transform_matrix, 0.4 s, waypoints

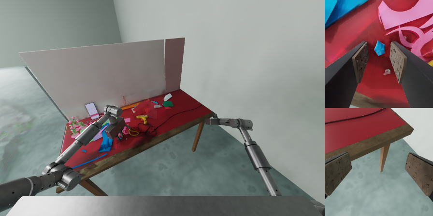R 730 -398 89, 73 1 -68, 1 -100 0, 78. L 617 342 19, 1 0 -100, 92 -39 1, 30. Base. Camera 80 -1 754, 78 1 -63, 0 -100 -1
right matrix: 0.679 0.012 0.734 0.730 0.010 -1.000 0.007 -0.398 0.734 0.003 -0.679 0.089; gripper: 0.078
left matrix: 0.387 0.922 0.008 0.617 0.922 -0.387 -0.005 0.342 -0.001 0.009 -1.000 0.019; gripper: 0.030
base: 0.000 0.000 0.000

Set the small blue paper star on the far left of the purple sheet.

right matrix: 0.679 0.011 0.734 0.730 0.009 -1.000 0.007 -0.399 0.734 0.002 -0.679 0.089
left matrix: 0.387 0.922 0.011 0.617 0.922 -0.387 -0.005 0.343 0.000 0.012 -1.000 0.014; gripper: 0.025
base: 0.000 0.000 -0.001
